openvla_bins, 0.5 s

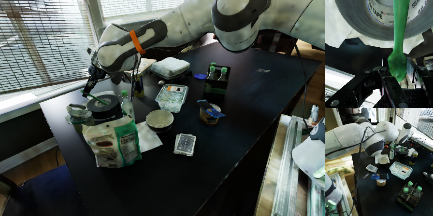R -359 -71 748, -58 68 44, 6 57 -82, 32. Camera 480, -4 -81 -59

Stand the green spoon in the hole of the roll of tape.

130 131 130 128 128 128 0
